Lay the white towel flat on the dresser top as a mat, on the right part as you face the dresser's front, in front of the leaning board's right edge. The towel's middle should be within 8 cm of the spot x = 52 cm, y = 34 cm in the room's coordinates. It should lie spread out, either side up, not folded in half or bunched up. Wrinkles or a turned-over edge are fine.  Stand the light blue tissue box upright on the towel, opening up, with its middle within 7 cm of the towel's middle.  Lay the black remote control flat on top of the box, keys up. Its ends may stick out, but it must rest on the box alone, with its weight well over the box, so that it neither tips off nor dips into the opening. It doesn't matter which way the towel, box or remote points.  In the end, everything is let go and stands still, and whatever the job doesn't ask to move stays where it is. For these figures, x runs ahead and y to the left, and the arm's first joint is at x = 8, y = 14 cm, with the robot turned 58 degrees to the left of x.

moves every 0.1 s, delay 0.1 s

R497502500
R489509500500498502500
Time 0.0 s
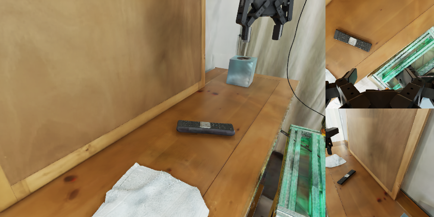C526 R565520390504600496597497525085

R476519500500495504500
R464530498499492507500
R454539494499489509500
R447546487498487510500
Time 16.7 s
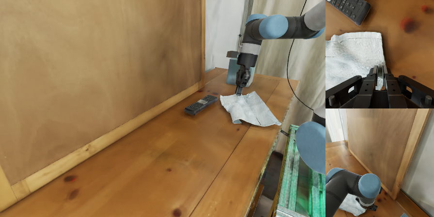C526 R582582454483597481512521597009

hold
hold
hold
hold
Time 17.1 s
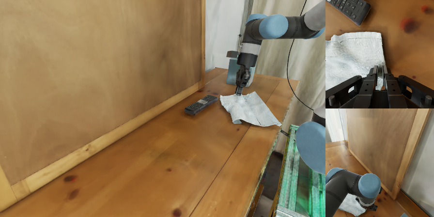C526 R582582454483597481512521597009

hold
hold
hold
hold
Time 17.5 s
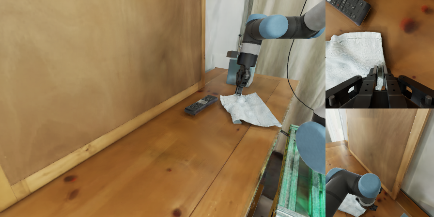C526 R582582454483597481512521597009

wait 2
R496499503501499500491
R491498506
R490499510502498500491
R493500512502498500491
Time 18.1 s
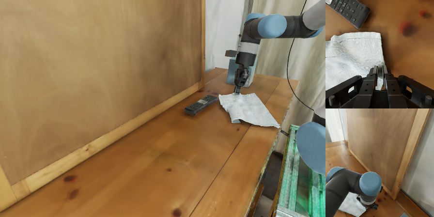C526 R580581456484597483511519598009

R496501513502497500491
R497502514502497500491
R498502514502497500491
R499502515502498500491
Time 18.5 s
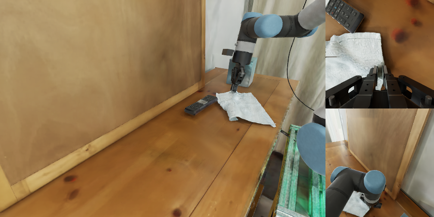C526 R579581461484598485507516598009

R499502515502498500491
R499503515502498500491
R499503515502497501491
R499503515502497501491
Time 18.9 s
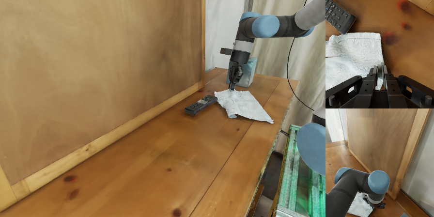C526 R578581466484598487505514599009

R499503515502497500491
R499503514
R499502509
R499502509501498500491
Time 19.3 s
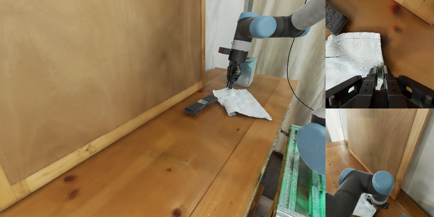C526 R577581471484598489502512599009

R499503509
R499503510501498501491
R499503508
R498503508501499500491
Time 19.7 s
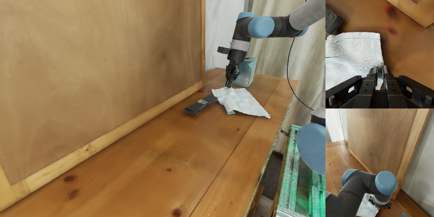C526 R577581474483598490500510599009

R499503508
R499503507501499500491
R499502506
R499503506501499500491
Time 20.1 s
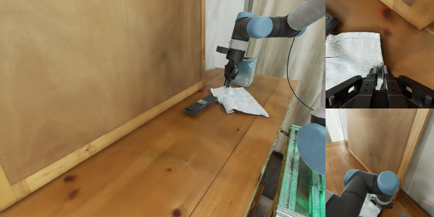C526 R576581476483598491499509600009

R499503506
R500503505
R500503504501499500491
R500503504
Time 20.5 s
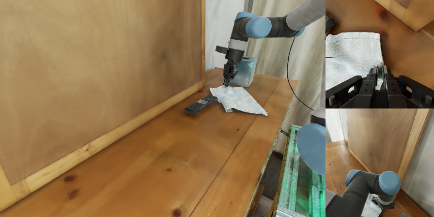C526 R576581478483598492498508600009

R500503503
R500503503
R500503502
R499503503
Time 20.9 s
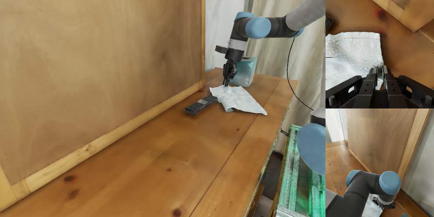C526 R575581479483598493498507600009

R499503502
R499503503500499500491
R500503503
R500503503
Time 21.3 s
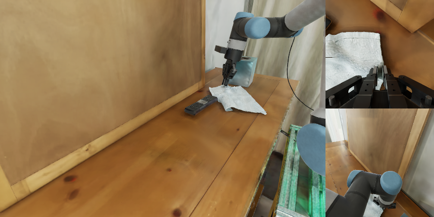C526 R575581480483598493497506600009

R500503503
R499503503501500500491
R499503503
R499503502
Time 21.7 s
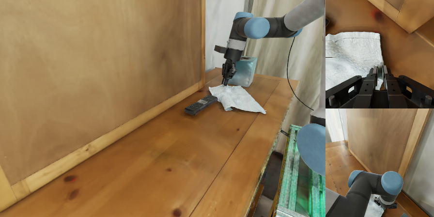C526 R575582481483598495497505600009

R500503500
R500503500
R501503500
R501502500
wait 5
R500500500500500500536
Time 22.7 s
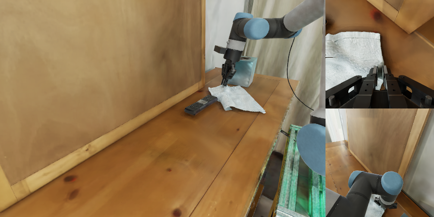C526 R575582482483598494497505600009

R500500500500500500536
R500496500500500500536
R500493500500500500525
R500488500500500500512
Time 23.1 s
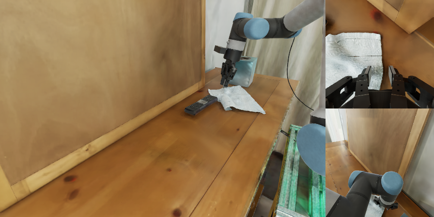C526 R575582481483598494497506600039

R500485500
R500482501
R500481501
R500486501
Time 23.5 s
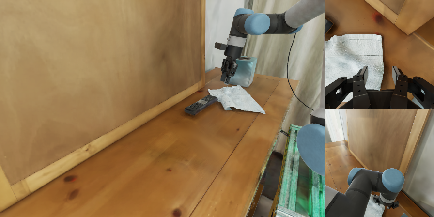C526 R575577481483598493497506600045

R500492501
R500496501
R500496501
R500496501
R500496501
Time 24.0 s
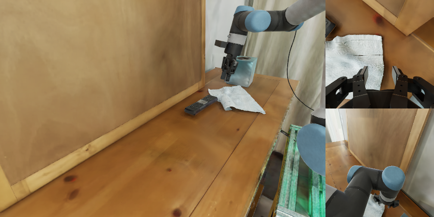C526 R575575481483598494497506600045

R500497501
hold
hold
hold
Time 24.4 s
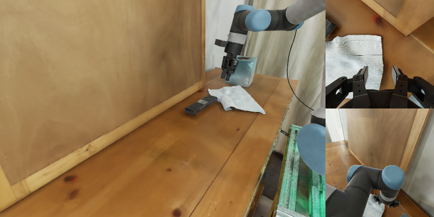C526 R575575481483598494497505600045

hold
R502496503499502498500
R508485510498507492500
R515470518497513484500
R520457523497518479500
R521451522499519478500
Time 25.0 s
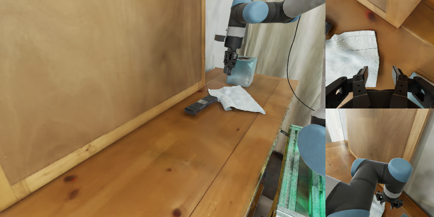C526 R580564487498600493512508599045

R519454518500517480500
R512469510501512486500
R505487505500506493500
hold
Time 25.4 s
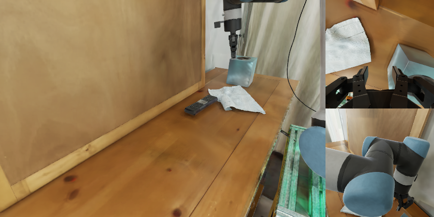C526 R585551492516598492529503596045

R498503500
R498504499
R498504500
R499503500
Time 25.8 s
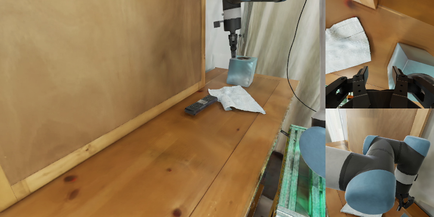C526 R585551492516598492530503595045

hold
hold
hold
R503500504500502499500
R512500513499510497500
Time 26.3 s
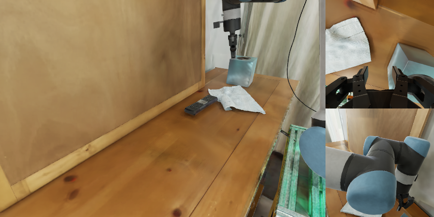C526 R585551492517598491530503595045

R522500525499519495500
R529500531499525493500
R529500530499523493500
R521500521499517495500
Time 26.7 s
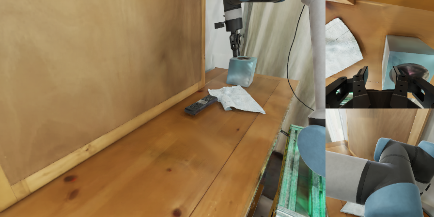C526 R592551500520597486551502586045

R511500510500508498500
R504500503
R502499501
R502499501
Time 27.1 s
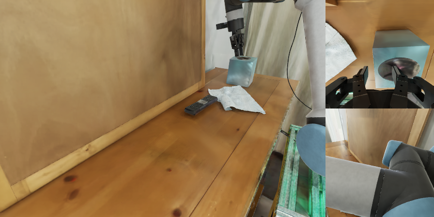C526 R596552504522596483560500580045

R502499501
hold
hold
hold
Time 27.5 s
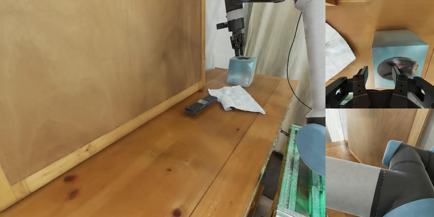C526 R597552504522596483560500580045

hold
R501502496500499500500
R502505492500498500500
R503508490500497500500
R503508490500497500500
R503509492
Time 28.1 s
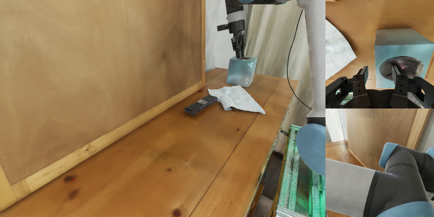C526 R597554502522596484558500582045

R504510493
R504511495
R503511496
R503511497
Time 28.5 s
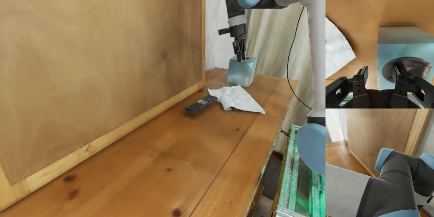C526 R599558499522596484557501582045

R503511497
R502508498
R501503498500500500460
R500499499500500500460
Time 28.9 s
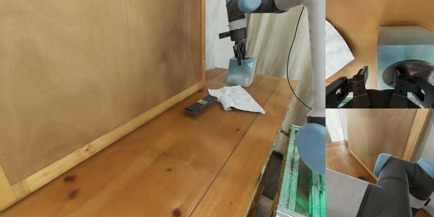C526 R599562499522596484557500582044

R500499499500500500460
R500499499500500500471
R500499499500500500486
R500498499500500500487
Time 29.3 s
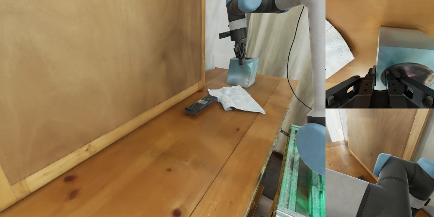C526 R599562499522596484557501582013

R500494500500500500487
R500489500500500500487
R499486499
R499485498
